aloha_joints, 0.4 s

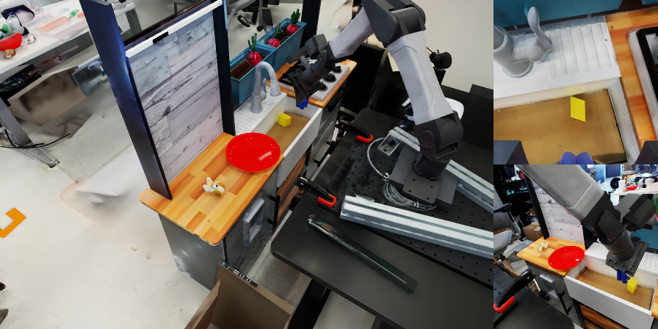R joints -32 142 87 -3 -13 -18, 449 -252 168, 57 -9 -82, -18 -98 -2, 32. Camera 90 680 880, 37 -57 -74, -84 -54 0
[-0.561, 2.474, 1.521, -0.049, -0.228, -0.306, 0.44]

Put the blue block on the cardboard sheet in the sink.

[-0.549, 2.750, 1.944, -0.376, -0.167, -0.354, 0.30]
